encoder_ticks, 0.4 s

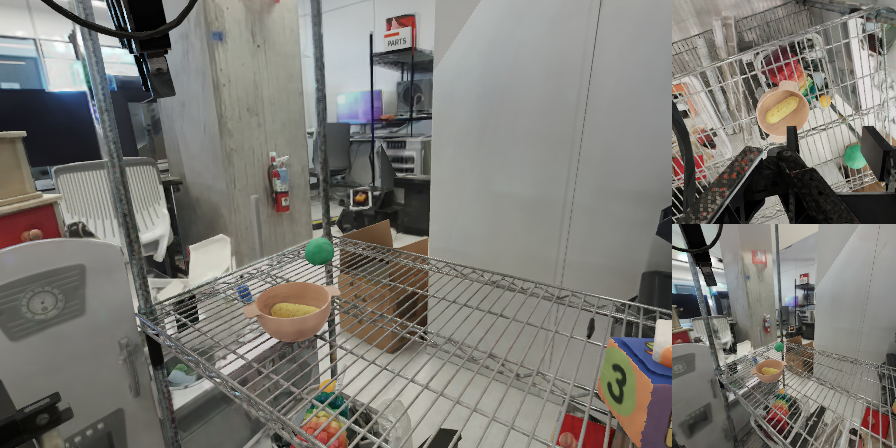R joints 5 -11 10 -134 10 136 25, 513 159 368, 20 15 -97, 25 95 19, 51. Camera 324 -258 326, 71 64 -28, 66 -75 -4
2109,1928,2162,524,2163,3598,2330,51

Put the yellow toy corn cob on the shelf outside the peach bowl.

2094,2071,2171,611,2091,3633,2493,51
